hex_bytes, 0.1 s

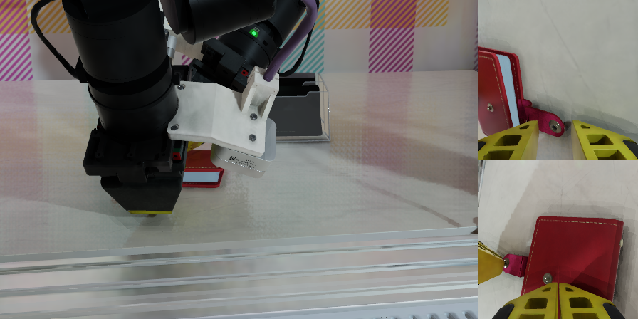R -56 166 592, -53 69 -49, -17 48 86, 0. L -66 178 500, 7 84 54, -5 55 -84, 23. Camera 197, 0 30 95, 100 0 0

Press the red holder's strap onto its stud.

7FC7FC7FF800800800FFF800800800800800800C36
